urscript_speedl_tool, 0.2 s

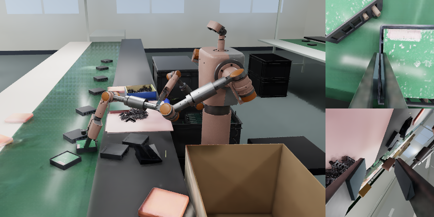R -19 615 1818, -43 42 -80, 32 -76 -57, 40. L -404 733 1429, -40 91 -11, -28 0 96, 2. Camera 729, 0 34 94, 100 0 0

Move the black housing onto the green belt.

speedl(in_tool([0.000, 0.000, 0.000, 0.00, 0.00, 0.00]), a=5) # right
rq_move(124) # right
speedl(in_tool([-0.015, -0.003, 0.033, 0.00, 0.00, 0.00]), a=5) # left
rq_move(255) # left
